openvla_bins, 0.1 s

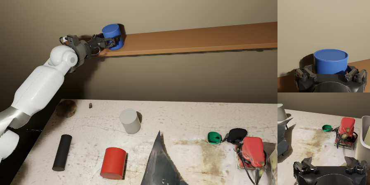R 409 391 559, -3 -17 98, 97 -25 -1, 89. L -124 -285 871, 59 -55 59, 80 30 -51, 89. Camera 894, -20 -66 -72

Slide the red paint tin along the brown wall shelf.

128 128 128 128 128 128 255 128 128 128 128 128 128 255
